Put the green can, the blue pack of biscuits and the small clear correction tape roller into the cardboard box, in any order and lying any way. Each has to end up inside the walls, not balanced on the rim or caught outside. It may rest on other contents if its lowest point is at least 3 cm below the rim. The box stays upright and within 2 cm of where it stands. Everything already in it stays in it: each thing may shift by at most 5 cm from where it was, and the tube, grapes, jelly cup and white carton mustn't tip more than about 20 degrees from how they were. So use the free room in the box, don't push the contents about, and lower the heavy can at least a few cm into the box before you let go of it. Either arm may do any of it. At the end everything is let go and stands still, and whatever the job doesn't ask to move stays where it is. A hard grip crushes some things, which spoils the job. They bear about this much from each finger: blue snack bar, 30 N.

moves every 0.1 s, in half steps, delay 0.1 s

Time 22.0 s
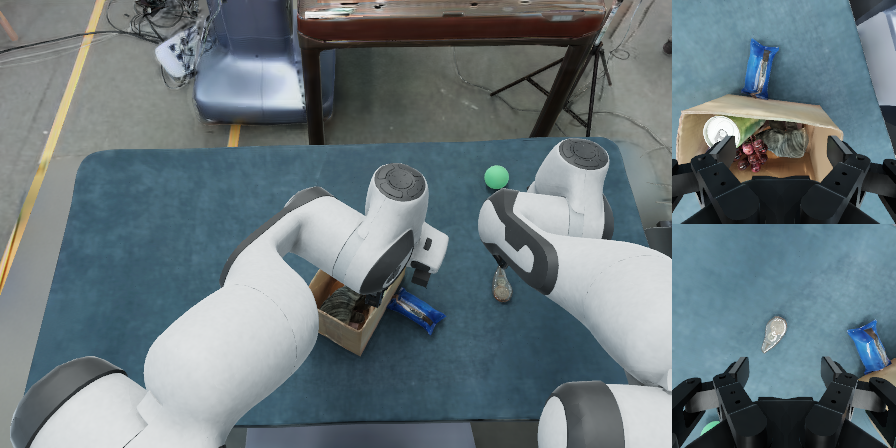C560 R590747370500600499410499456070e574629266 L522739353500600501462501407085e457630263

R577548514500514500500 L567556518498508501500
R553542516500508500500 L566566517497508500500
R530532518 L563572519498510501500
R517522520 L566582519500512500500
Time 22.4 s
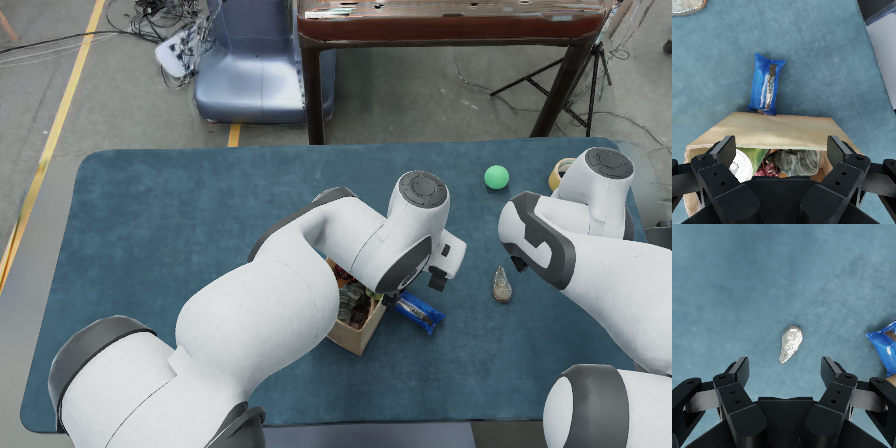C560 R599751369499600499407499463070e575629268 L531747354500600501457501410085e461631273

R514518522 L555568515498508501500
R514516522 L553576511497508500500
R514516519 L548582512497510500500
R512514516 L547588513500510500500
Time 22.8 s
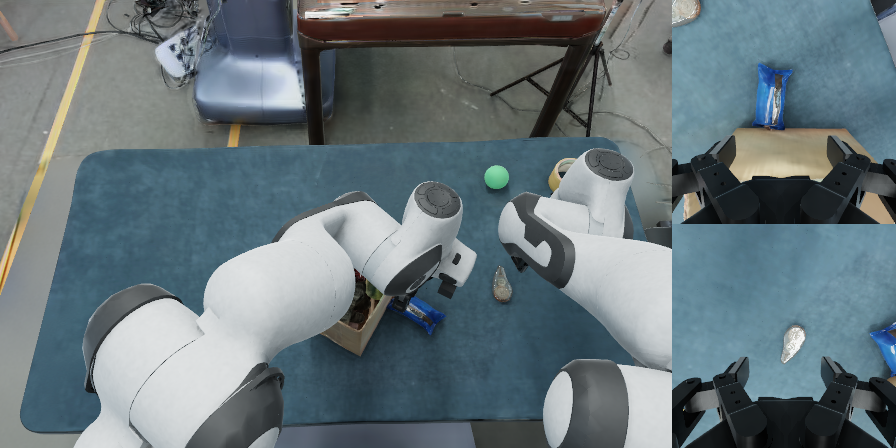C560 R600752370500600500407500463070e575629270 L537756356500600501452500412085e464635283

R508510511 L540576511500508500500
R503504508 L531572509500506500500
L524564510500506500500
R496494498 L518556512
